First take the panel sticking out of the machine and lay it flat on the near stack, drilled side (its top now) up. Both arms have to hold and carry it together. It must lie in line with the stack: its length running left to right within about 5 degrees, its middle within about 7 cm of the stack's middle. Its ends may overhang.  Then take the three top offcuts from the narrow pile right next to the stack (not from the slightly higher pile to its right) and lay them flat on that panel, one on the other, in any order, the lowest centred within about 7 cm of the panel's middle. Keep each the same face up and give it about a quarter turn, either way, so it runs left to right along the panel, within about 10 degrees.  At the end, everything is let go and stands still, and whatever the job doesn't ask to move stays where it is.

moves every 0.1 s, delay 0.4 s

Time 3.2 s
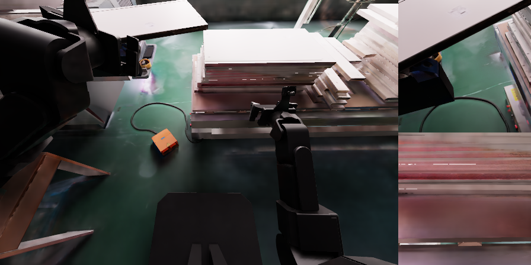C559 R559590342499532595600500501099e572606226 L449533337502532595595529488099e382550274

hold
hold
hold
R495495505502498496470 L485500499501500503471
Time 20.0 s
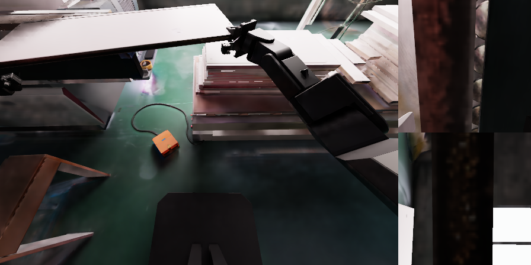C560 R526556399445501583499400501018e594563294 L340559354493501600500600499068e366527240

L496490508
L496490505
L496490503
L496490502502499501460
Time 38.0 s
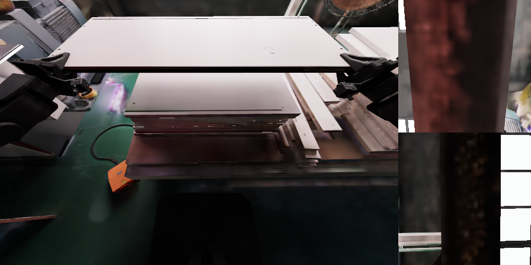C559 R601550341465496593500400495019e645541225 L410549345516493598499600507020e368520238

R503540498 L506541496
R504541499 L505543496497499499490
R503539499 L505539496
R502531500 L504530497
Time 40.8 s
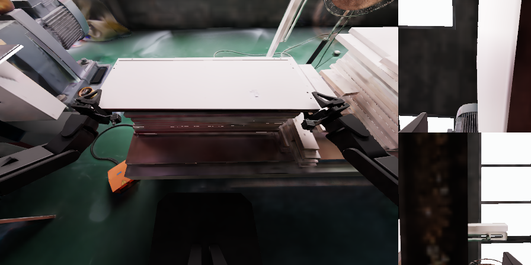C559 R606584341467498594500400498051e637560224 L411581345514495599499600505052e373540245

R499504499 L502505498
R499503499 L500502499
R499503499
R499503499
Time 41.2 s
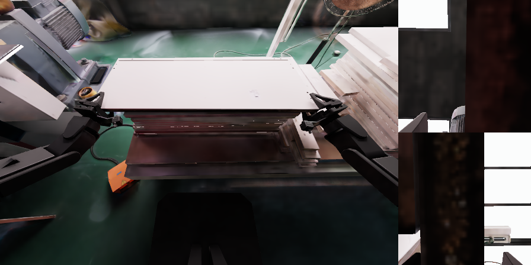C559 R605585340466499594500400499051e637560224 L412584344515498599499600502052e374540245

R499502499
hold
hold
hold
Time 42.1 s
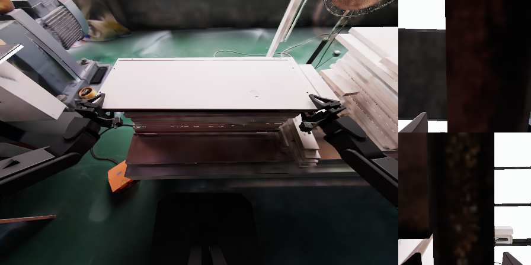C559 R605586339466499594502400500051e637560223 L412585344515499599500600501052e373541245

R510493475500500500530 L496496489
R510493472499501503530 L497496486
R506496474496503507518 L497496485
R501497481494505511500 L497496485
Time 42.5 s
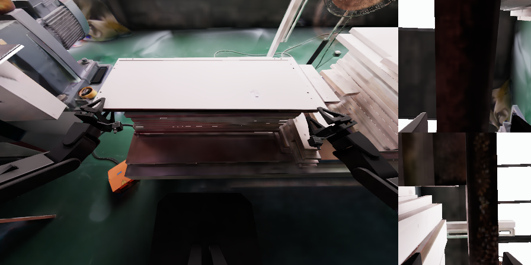C559 R610589324467501594502400501051e639554213 L412586339515499599501600501052e373540243

R496494486495506513500 L497496485
R496494486495506513500 L497497484
R496496486495506514500 L497496485
R496497487495506515500 L498495485
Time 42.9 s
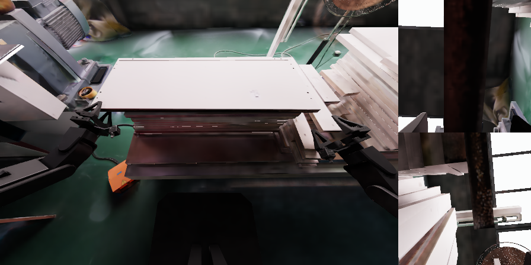C559 R613590315472502596513401506080e641549206 L411586335515499599502600501052e372538241

R496497488495507515500 L498495485
R496497489494507515500 L498496485
R496496490494506515500 L497497485
R496495491495506514500 L498496485
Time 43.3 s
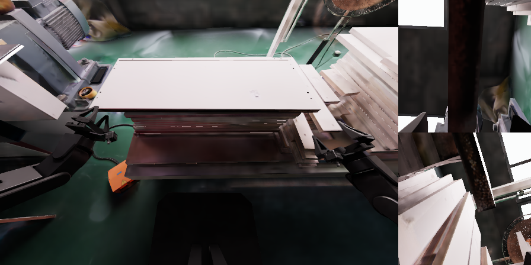C559 R612591308482507598537408513080e640546200 L410586328515499599502600501052e371535239

R496496491495507515500 L498497490
R496497491495507515500 L499496496
R496496492495507515500 L500495500
R497496493495507515500 L500495500
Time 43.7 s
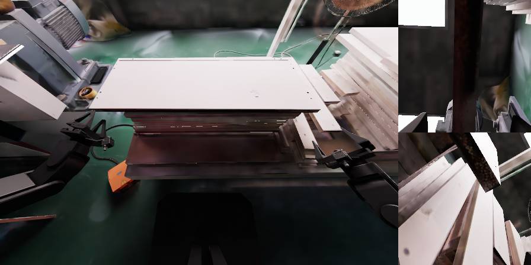C559 R612592304490513599556419516080e640545196 L410586323515499599502600501052e370533238

R497495494495507515500 L499494500
R497495493495507514500 L499495500
R497495493495506514500 L499497500
R497496493495507515500 L501498501
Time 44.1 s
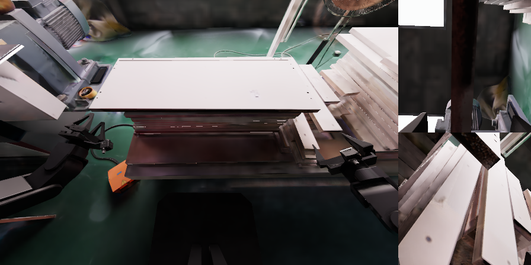C559 R612593300498521598575436516080e638545192 L410587322515500599501600500052e370532237

R498495494495507514500
R498495494495507515500
R498495494495507514500 L500498501
R498495494495506513500
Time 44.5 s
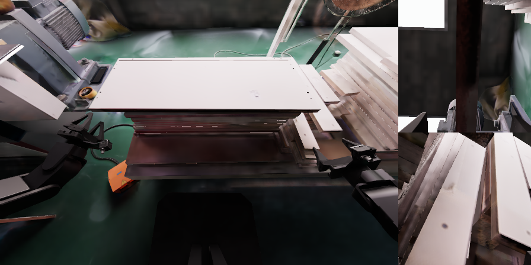C559 R612595296503532595590458511080e637544188 L409586322515499599500600501052e370532237

R498494497498503508500
R499495497498504507500
R500497496496506511500
R499495497498504509500
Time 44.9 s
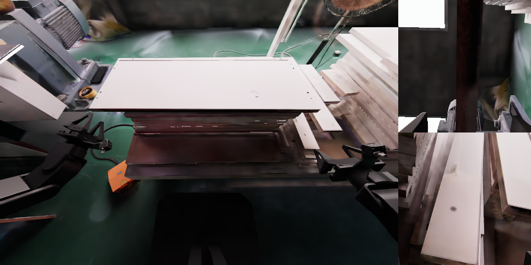C559 R611596292505543590598480504080e635544184 L409586322515499599500600501052e370532237

R500494498498503507500
R499497497497504508500
R499495499499503504500
R499495500
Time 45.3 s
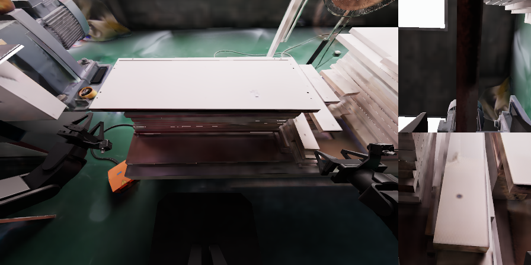C559 R611596291505548588600493498080e633545182 L409586322515499599500600501052e370532237

R500495502
R500495502
R500495502
R500495502
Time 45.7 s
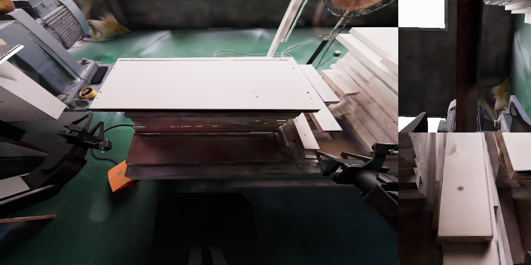C559 R611596289504551586600501495080e632545180 L409586322515499599500600501052e370532237

R500496502
R501498501
R500498501
hold
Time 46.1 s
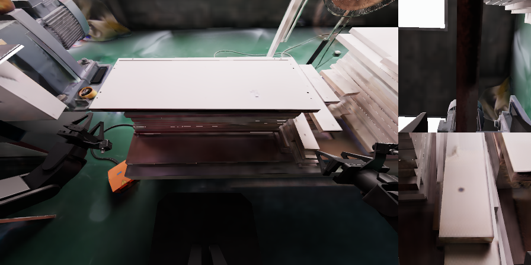C559 R610596289504551586600501495080e632545180 L409586322515499599500600501052e370532237

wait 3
R501504514
R502509528
R503510539
R508513539
R508512536
R508511536500499497500
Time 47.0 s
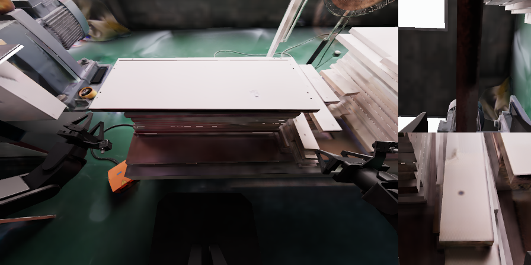C559 R610595292504551586600501494080e632547182 L409586322516499599500600501052e370532237

R508512537
R509512536
R509513535
R508516535
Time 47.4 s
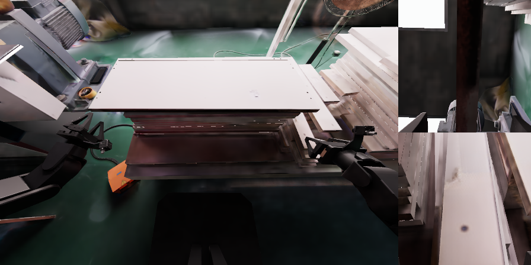C559 R610600306504550587600502494080e633557194 L409586322515499599500600501052e370532237

R506514524
R505518513
R504522507
R503518505
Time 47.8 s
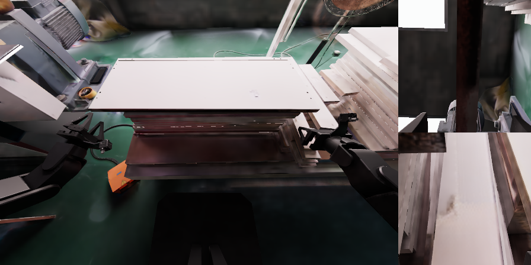C559 R612603319504549587600500496080e633563206 L409586322515499599500600501052e370532237

R504508503
R504501502
R503500502
R503500502501500499460
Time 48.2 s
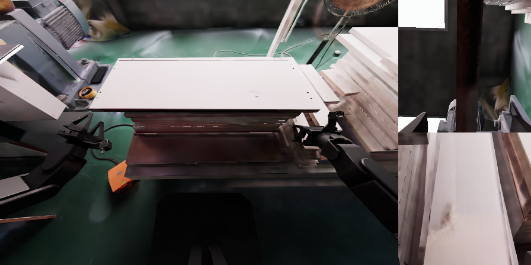C559 R613610324504550587600501495080e631567211 L409586322515499599500600501052e370532237

R502499502501500499460
R502500501500500499460
R501499501500500500460
R501499501500500500460
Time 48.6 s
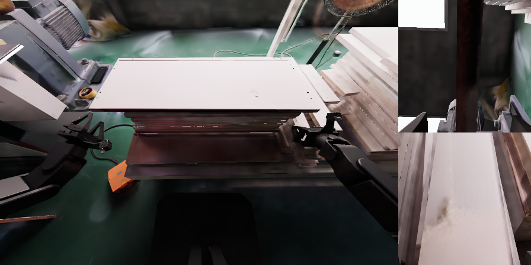C559 R613611325504550587600500495074e631568211 L409586322515499599500600501052e370532237

R501499501500500500460
R501486500502499500490
R500473499503498500490
R500464496504498499490
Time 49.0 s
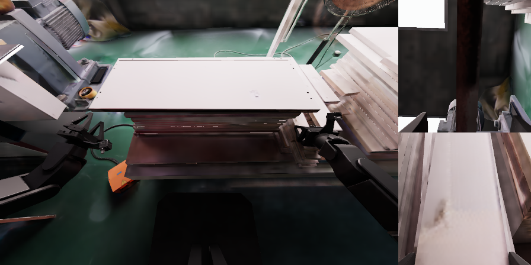C559 R613611325505550587600500495058e631568211 L409586322515499599500600501052e370532237

R499455496506498499490
R496469497505498500490
R496477501505498500490
R498482503504499500490
R499483503504499500490
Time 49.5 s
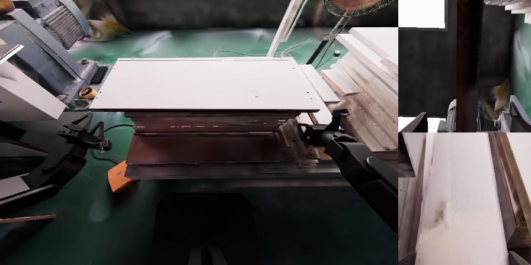C559 R614605324504549587600500495058e632566210 L409586322515499599500600501052e370532237

R499483503504499500490
R500482503504499500490
R499486503504499499490
R499493501
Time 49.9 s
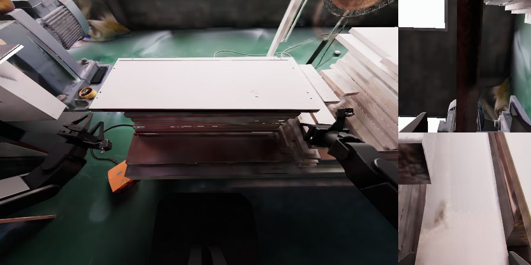C559 R613604323503549587600500496058e633564209 L409586322515499599500600501052e370532237

hold
hold
hold
hold
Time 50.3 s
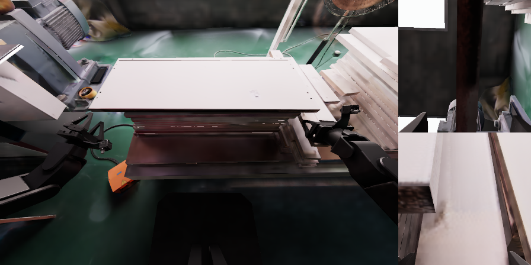C559 R613599324503546589600500497058e633564209 L409586322515499599500600501052e370532237

hold
R514497500
R529495500502500500490
R537480501
R537469501500504498490
R520451501
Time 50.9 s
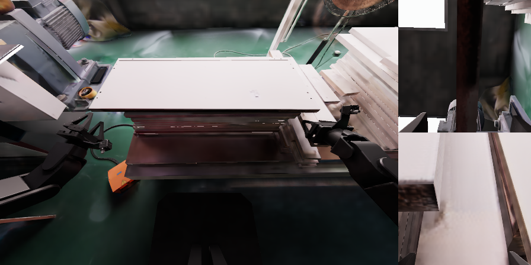C559 R613599324502546589600500498058e634563208 L409586322515499599500600501052e370532237

R505439502
R486442508503493499490
R476451514503489499490
R470473519501486500490
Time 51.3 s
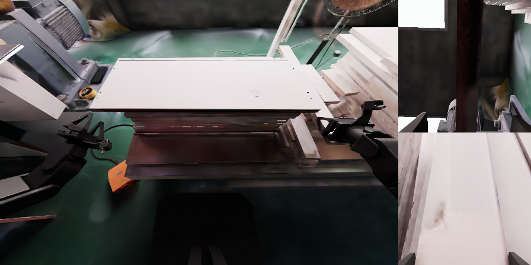C559 R624592323504546589600500495058e637556206 L409586322515499599500600501052e370532237

R470485523503485500490
R477495520501488501490
R483500520499490501490
R481499523500489500490
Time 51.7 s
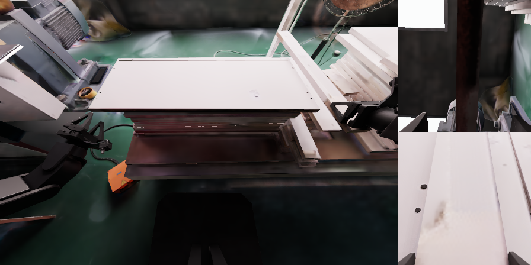C559 R619574325495545589600500505058e641549208 L409586322516499599500600501052e370532237

R484497521501491500490
R481496521501490500490
R477499522500488501490
R480500522500490502490
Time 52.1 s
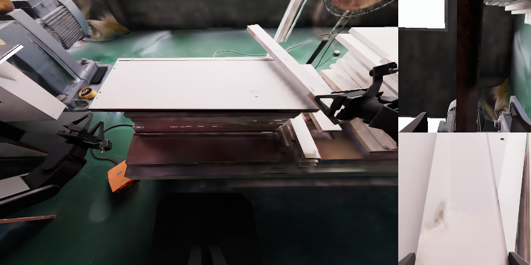C559 R604573333475544586596500528058e642549218 L409586322515499599500600501052e370532237

R479499523500489502490
R476500524500487502490
R483499520500491502490
R483499520500490503490
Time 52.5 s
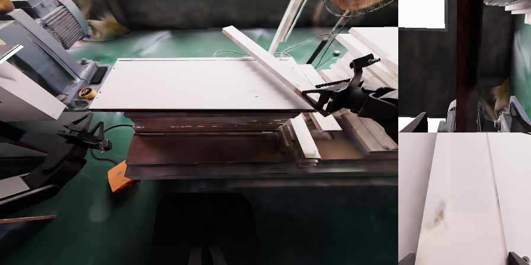C559 R594571339459544580589498546058e641550228 L409586322515499599500600501052e370532237

R480500521499486502490
R476499525499484503490
R476496524500483504490
R480497522500484503490
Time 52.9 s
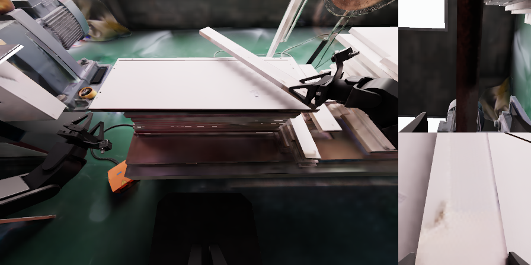C559 R586571344447545572580497560058e639553238 L409586321515499599500600501052e370532237

R483498522499485503490
R484498521498484503490
R484497521498483504490
R485496520498484504490
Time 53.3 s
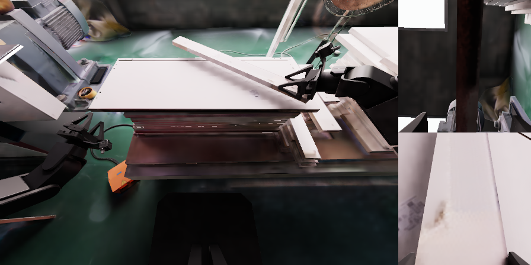C559 R576572349430546555561497580058e635554251 L409586322515499599500600501052e370532237

R487496520498485504490
R489497518498485503490
R488497518498485502490
R489498517498488503490
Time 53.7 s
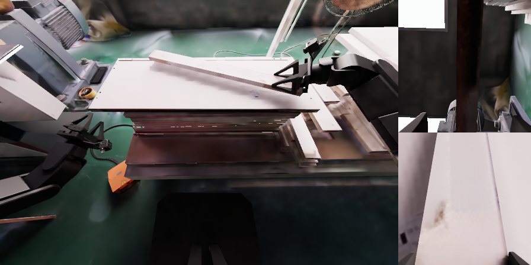C559 R569572353417546530533497594058e627550269 L409586322515499599500600501052e370532237

R492498515498491502490
R499500509499494499490e489456524
R497503506e491476514
R496510504
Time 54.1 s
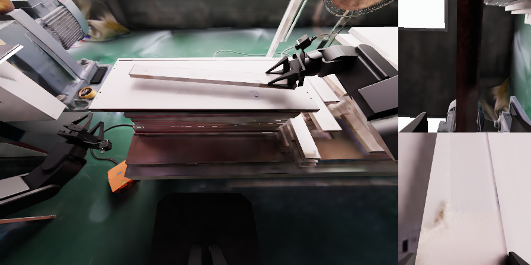C559 R564573356411544509509499600058e619542284 L409586321515499599500600501052e370532237

R498511503
R496505504
R495503504e494490507
R495505503e493489508
